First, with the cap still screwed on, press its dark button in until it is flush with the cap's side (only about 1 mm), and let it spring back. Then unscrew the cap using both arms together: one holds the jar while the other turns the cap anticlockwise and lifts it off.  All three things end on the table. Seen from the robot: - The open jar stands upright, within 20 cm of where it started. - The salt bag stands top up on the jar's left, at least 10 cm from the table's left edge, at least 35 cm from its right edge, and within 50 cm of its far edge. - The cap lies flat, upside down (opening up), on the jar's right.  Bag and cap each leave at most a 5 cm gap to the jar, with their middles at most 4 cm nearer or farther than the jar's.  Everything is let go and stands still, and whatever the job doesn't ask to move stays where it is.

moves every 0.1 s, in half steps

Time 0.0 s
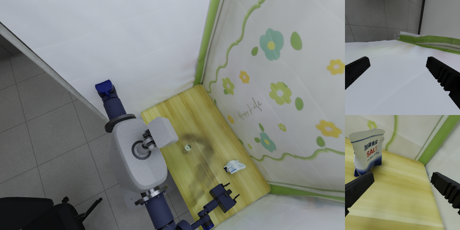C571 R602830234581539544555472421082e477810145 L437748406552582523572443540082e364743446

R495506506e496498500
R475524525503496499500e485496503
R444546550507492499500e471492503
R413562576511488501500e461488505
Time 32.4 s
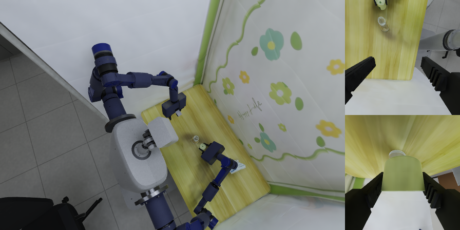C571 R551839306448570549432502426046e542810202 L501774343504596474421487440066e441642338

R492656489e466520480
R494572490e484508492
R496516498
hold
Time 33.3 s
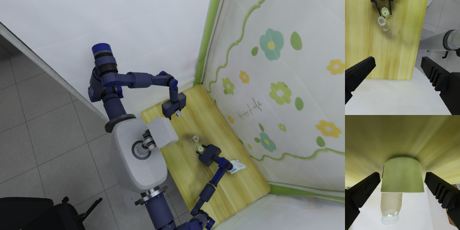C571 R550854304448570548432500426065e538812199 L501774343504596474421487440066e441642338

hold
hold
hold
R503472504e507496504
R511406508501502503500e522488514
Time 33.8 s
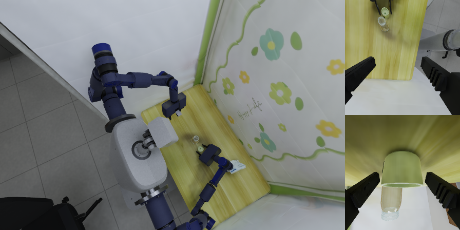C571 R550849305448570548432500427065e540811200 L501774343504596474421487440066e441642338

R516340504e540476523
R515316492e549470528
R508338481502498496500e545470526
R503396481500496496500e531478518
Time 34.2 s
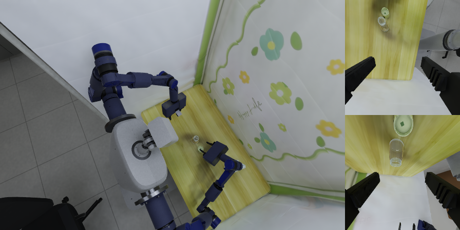C571 R552816303448570548432500426066e547806204 L501774343504596474421487440066e441642338

R500458491e513490509
R501490498
hold
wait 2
R504500500497504501500e498502499
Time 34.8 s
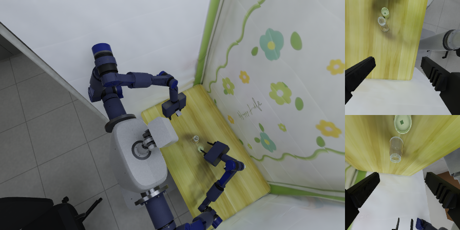C571 R553813302448571548432500426066e549805205 L501774343504596474421487440066e441642338

R519500499495512502500e496502503
R537498494490524502500e495502504
R555498490486536504500e495504506
R568498486483544507500e493504510
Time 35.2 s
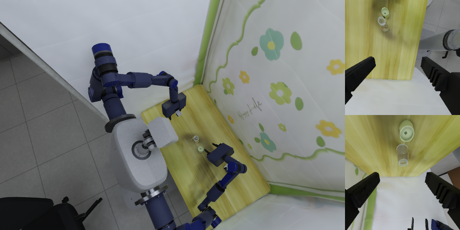C571 R562812301457574552419492443066e548805207 L501774343504596474421487440066e441642338

R581498479479554509500e492502511
R590496470478562511500e491504513
R594498459479568514500e489504512
R595500448477574517500e489504512
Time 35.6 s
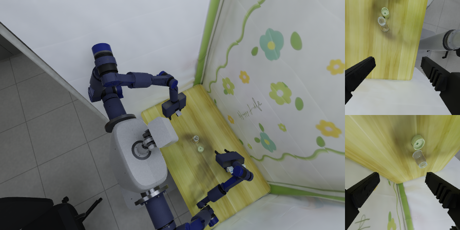C571 R581811293475579556403477490066e547806209 L501774343504596474421487440066e441642338

R593502438478578520500e490504515
R589502429480578521500e488504514
R578506424483578523500e489504512
R569506421486578522500e487506511
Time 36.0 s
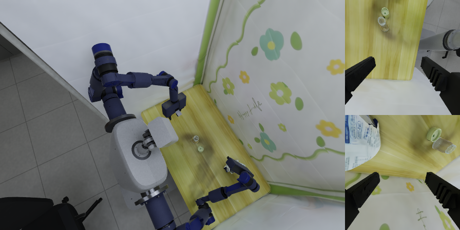C571 R599812278494584553420464548066e545807212 L501774343504596474421487440066e441642338

R556508419486572522500e490504511
R545510422489566521500e493502510
R536510431491558518500e492504507
R526508441493546514500e493502505
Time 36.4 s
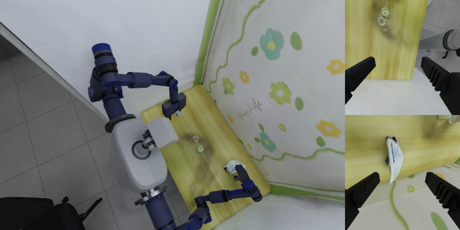C571 R609814262505588547457460581066e543807214 L501774343504596474421487440066e441642338

R516506456496534512500e495502504
R509504475499520506500e496502503
R503502490499508502500e497502501
hold
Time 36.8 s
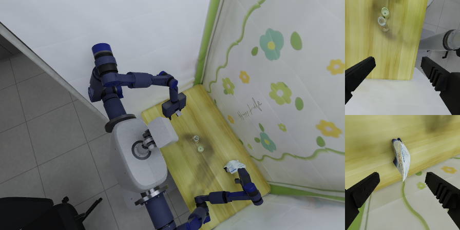C571 R610815258507589545469459586066e542808214 L501774343504596474421487440066e441642338

hold
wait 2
R503518511e491506500
R506562532500504500500e469516499
R503594547500506500500e450524496
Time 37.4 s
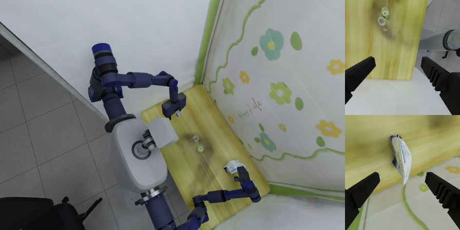C571 R612823262509589545471459587066e539809214 L501774343504596474421487440066e441642338

R496582538499506502500e458520498
R496538516e480508499
R498508504
hold
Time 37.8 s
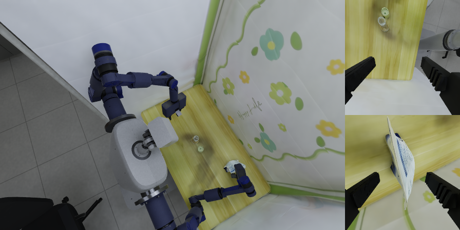C571 R611831265508589544474459587066e534811214 L501774343504596474421487440066e441642338

hold
hold
R500500500501500498460
R500500500500500500460
R500500500500500500460
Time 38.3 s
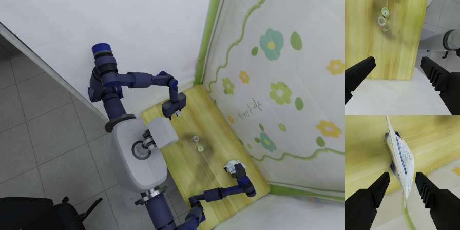C571 R611831265509589544474459587030e534811214 L501774343504596474421487440066e441642338

R502500501500500500464
R500500500500500500477
R500498500500500500489
R500500500500500500490
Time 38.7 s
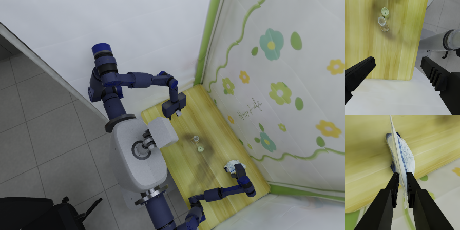C571 R611831265509589544474459587010e534811214 L501774343504596474421487440066e441642338

R500500500500500500491
R500500500500500500491
R500488500
R500476500
R500472500e529498466
R502470501e536498453
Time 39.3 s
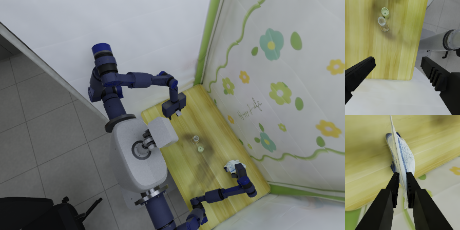C571 R610827265508589544475459588009e537811211 L501774343504596474421487440066e441642338

R502484496
R502494501
hold
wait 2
R496496516502494501492e503496506
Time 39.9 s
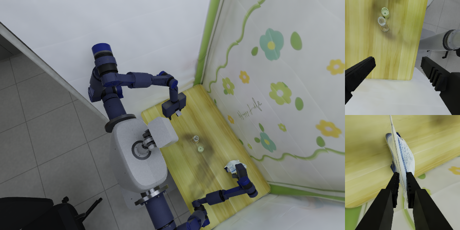C571 R610825265508589544474459587009e540810210 L501774343504596474421487440066e441642338

R482488560505480503492e510486523
R458476618510462503492e519474546
R432460668514446503492e526460568
R404442696516434504492e531444584
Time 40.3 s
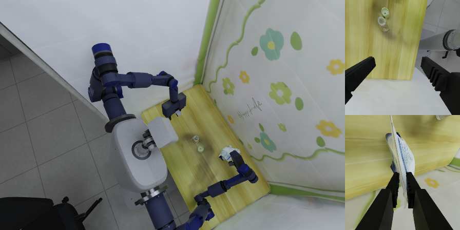C571 R599820293490586550450452572009e544803220 L501774343504596474421487440066e441642338

R375428703515424501492e534428595
R352422696513416498492e532414598
R336422671509416496492e528404598
R334430636504420493492e519398593
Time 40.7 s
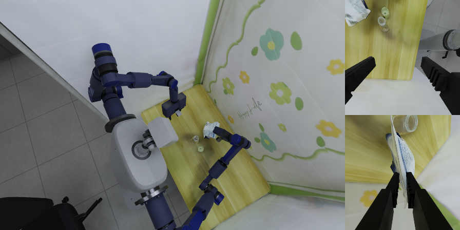C571 R568805331462582542418449527009e550786239 L501774343504596474421487440066e441642338

R342444602498424490492e512396585
R363460572495434488492e506398575
R390474546493446487492e500408561
R419484525491456486492e495422547
